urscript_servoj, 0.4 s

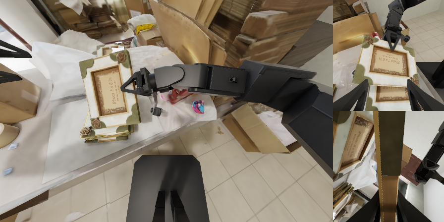R joints -66 21 83 -110 57 11 -16, 435 152 208, -7 97 -22, -56 15 81, 20. L joints 112 -92 -104 96 75 -78 -11, 402 337 314, 20 -89 -40, -97 -13 -19, 59. Torso joints 94. Base. Camera 217 24 438, 50 -1 -86, 0 -100 2
servoj([-1.1561, 0.3640, 1.4562, -1.9208, 0.9953, 0.1920, -0.2813]) # right
rq_move(205) # right
servoj([1.9627, -1.6034, -1.8196, 1.6743, 1.3143, -1.3594, -0.1979]) # left
rq_move(104) # left
set_torso([0.094])
set_base([0.000, 0.000, 0.0000])

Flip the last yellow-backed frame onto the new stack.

servoj([-1.1674, 0.2807, 1.4201, -1.8851, 0.7490, 0.3953, -0.2801]) # right
rq_move(241) # right
servoj([2.0438, -1.6293, -1.7847, 1.7004, 1.1150, -1.3691, -0.0625]) # left
rq_move(102) # left
set_base([0.000, 0.000, -0.0001])
